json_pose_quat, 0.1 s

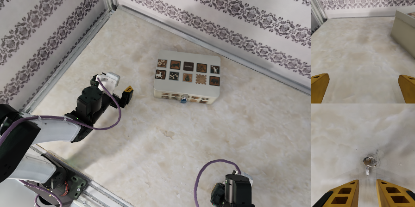R 230 -214 27, 32 0 -95, -3 -100 -1, 20. L 385 297 63, 92 9 -39, 7 -100 -6, 93. Camera 164 12 752, 30 16 -94, 49 -87 1
{"right": {"position": [0.230, -0.214, 0.027], "rotation": [0.003, -0.987, 0.016, -0.160], "gripper": 0.020}, "left": {"position": [0.385, 0.297, 0.063], "rotation": [0.045, -0.834, -0.010, -0.550], "gripper": 0.093}}

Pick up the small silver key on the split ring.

{"right": {"position": [0.237, -0.215, 0.030], "rotation": [0.001, -0.983, 0.015, -0.184]}}
